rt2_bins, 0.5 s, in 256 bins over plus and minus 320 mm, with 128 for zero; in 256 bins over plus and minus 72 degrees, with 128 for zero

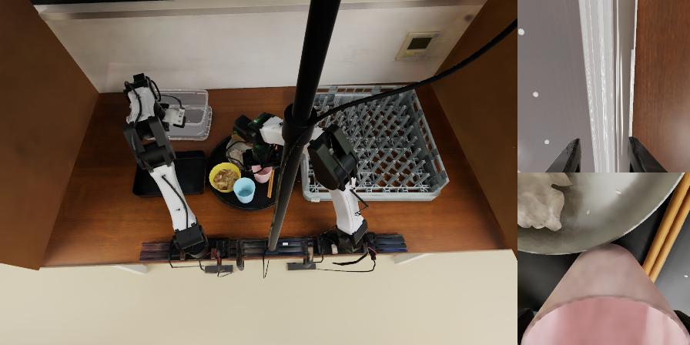R 278 30 76, 0 0 -100, 9 -100 0, 82. L 486 406 83, 21 -3 -98, -97 10 -21, 29. Camera -191 42 916, 47 0 -88, -3 -100 -2

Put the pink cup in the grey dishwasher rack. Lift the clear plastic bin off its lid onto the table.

0 129 128 138 128 127 128 64 128 128 128 128 128 128 255
